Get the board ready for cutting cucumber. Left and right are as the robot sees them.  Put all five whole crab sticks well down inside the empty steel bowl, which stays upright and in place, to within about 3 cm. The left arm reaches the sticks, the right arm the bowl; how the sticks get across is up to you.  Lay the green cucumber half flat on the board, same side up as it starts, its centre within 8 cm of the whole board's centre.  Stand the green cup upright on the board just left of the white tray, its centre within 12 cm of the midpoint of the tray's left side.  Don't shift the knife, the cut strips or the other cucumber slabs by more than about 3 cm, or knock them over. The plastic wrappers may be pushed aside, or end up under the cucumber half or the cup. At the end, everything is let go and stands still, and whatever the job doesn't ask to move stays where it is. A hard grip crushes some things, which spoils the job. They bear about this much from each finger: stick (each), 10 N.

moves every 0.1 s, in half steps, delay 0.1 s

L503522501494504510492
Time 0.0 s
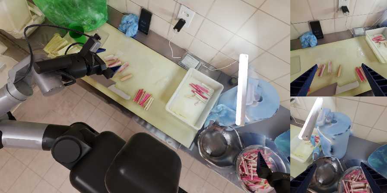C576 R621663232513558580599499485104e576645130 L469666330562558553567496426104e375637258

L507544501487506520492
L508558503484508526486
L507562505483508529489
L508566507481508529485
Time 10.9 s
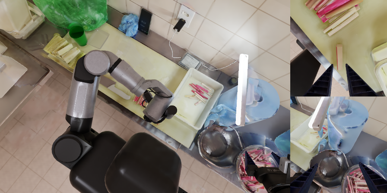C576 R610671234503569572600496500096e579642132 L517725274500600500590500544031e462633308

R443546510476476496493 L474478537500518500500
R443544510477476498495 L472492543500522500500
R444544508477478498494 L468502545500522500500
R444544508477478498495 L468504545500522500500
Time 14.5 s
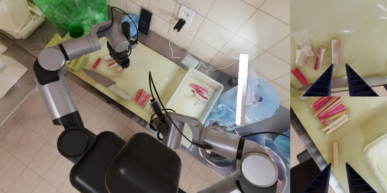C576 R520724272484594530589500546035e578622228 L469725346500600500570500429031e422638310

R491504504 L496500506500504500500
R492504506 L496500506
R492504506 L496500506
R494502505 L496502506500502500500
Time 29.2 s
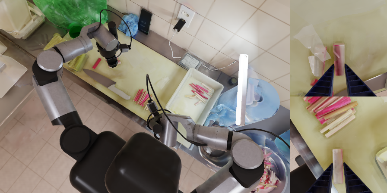C576 R517735274484594531589500546024e578634234 L454735353500600499542499409025e417642309

R499500498500500500495 L498500501500500500495
R500500500500500500495 L498500501500500500495
R500500500500500500495 L500500500500500500495
R500500500500500500495 L500500500502500499495
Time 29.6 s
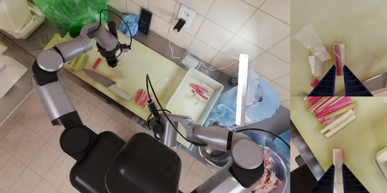C576 R517735274484594531589500546018e578634234 L454735353500600499542499409018e417642309

hold
hold
hold
R500476500500500500508 L500476500500500500508
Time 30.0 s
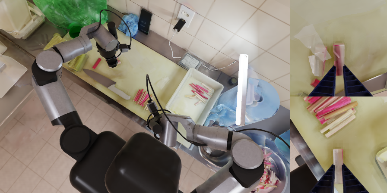C576 R517735274484594531589500546017e578633234 L454735353501600500542500409017e416642308

R500450500 L500450500
R500438504 L504438503
R499438503e506474481 L504438500
R499464503e505490488 L503464501
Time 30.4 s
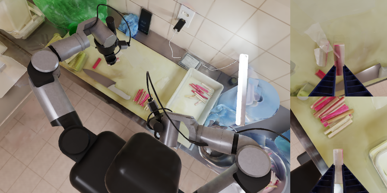C576 R517725274484594530589500546017e579629231 L453726353500600500542500409017e416639307

R497488504 L503488501
hold
hold
R517498489 L514500482500490500500
R532496480 L527500464500482500500
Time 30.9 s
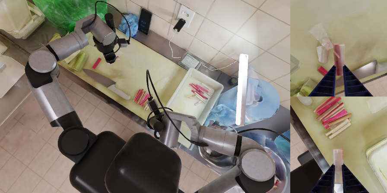C576 R518722274484594531589500546017e580627229 L454723353501600500544500410017e415637307

R544498472 L538500455500478500500
R548498467 L541498451500474500500
R550498466 L541498448500476500500
R550498466 L541500447500476500500
